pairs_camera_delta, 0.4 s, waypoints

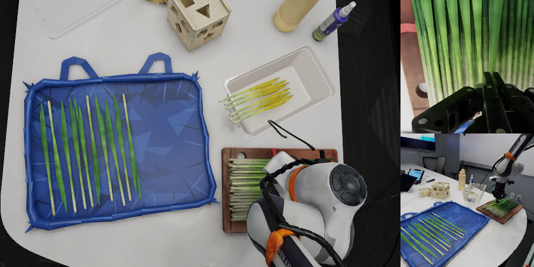R 193 165 773, -15 23 96, -6 97 -24, 6. Camera 853, 15 -17 -97

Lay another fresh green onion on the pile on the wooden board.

position x=+13 y=+16 z=+32 rotation rx=+3.8 ry=-1.0 rz=-4.2 grip=-6
